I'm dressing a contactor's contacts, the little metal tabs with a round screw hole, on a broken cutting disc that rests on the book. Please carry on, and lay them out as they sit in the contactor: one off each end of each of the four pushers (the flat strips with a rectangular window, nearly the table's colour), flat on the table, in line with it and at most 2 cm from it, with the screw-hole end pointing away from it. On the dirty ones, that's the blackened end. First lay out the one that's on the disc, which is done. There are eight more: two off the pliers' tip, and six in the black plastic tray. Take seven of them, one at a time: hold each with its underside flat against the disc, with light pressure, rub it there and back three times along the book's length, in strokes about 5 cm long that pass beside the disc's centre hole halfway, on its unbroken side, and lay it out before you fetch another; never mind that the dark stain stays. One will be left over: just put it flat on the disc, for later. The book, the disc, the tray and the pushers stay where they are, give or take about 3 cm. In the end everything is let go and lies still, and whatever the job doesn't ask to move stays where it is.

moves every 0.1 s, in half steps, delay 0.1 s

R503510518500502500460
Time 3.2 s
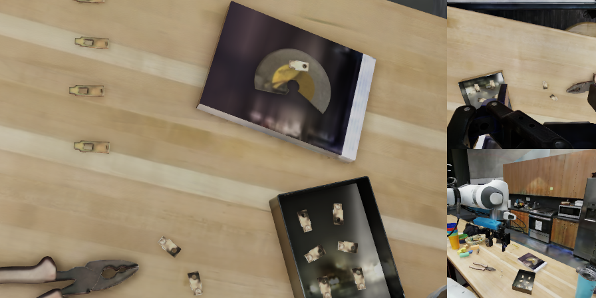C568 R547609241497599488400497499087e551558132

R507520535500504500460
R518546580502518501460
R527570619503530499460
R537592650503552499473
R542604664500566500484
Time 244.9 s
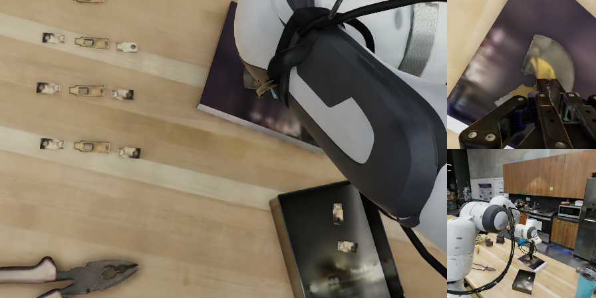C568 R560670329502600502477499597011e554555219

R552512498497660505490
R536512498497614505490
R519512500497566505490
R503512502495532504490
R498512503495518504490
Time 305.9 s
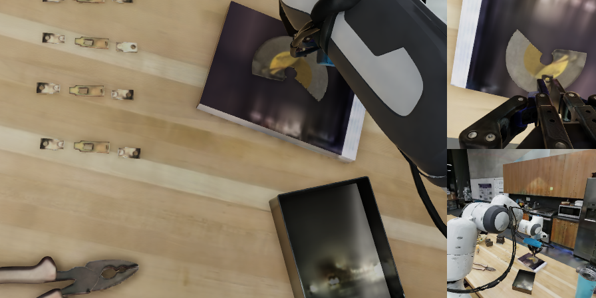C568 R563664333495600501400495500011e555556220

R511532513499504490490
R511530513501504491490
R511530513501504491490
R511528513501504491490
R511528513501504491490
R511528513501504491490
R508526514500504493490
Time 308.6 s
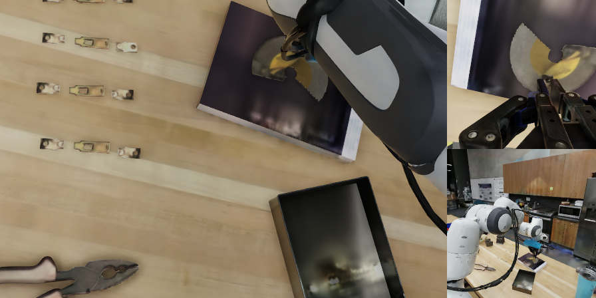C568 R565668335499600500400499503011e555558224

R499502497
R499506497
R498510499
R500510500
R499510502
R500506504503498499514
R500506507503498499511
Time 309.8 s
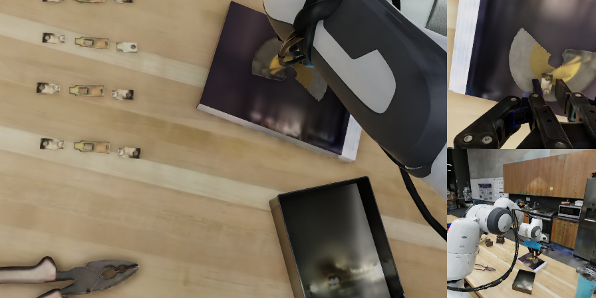C568 R565669334499600500400499502022e555558224

R501502503
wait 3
R501482503
R501462503
R501424503
R502388501498500499500
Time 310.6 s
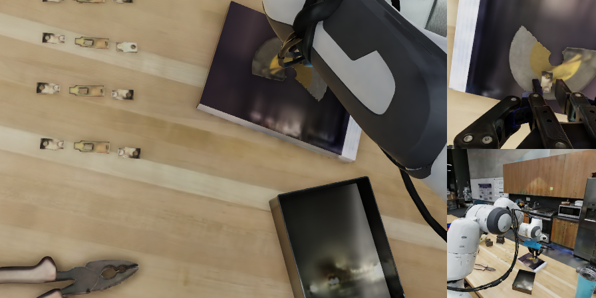C568 R565668335499600501400499502022e555558223

R501370498
R499366497
R497398501
R497432505
R497466505
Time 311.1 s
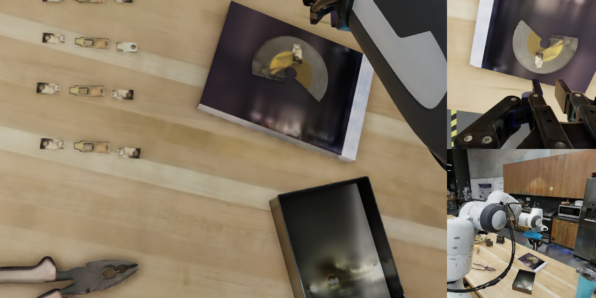C568 R565648335500600502400500502022e554554218

R497486505
R498494503
R498496503
R498496503
R498496503
R497496505
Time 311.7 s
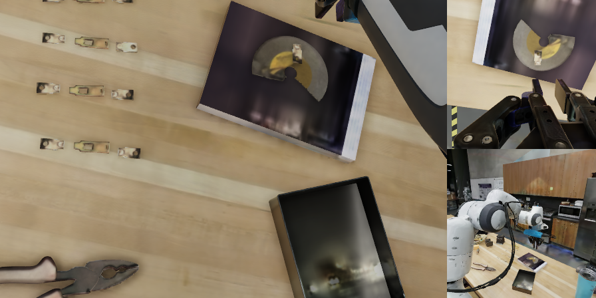C568 R565646335500600501400500502022e554554217

R498496508
R498500508
R497502505
hold
hold
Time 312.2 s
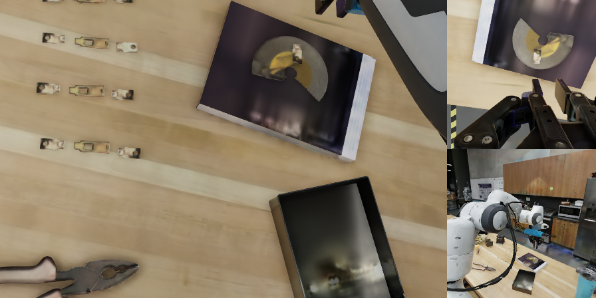C568 R565646336500600500400500502022e554555219

hold
R502496497
R502498497
R502498497
R502498497
R502498497
R502498497
R502498497
R502498497
R502498497
R500498496
R499498497
R499498497
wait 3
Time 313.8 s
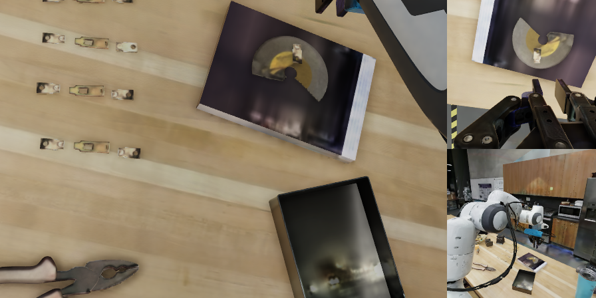C568 R565645336500600500400500502022e554555219

R499502497
R499502497
R499502497
R499502497
hold
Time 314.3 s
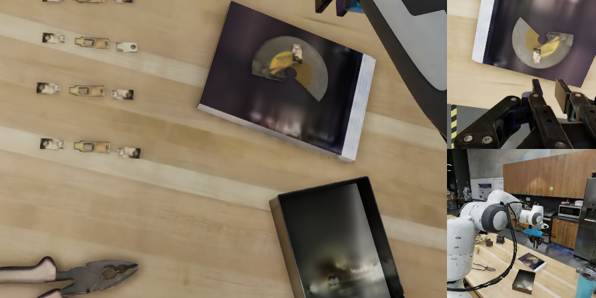C568 R565645336500600500400500502022e554555219

hold
hold
hold
hold
hold
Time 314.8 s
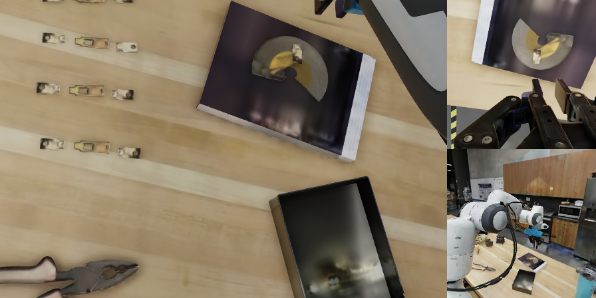C568 R565646336500600499400500502022e554555219

done
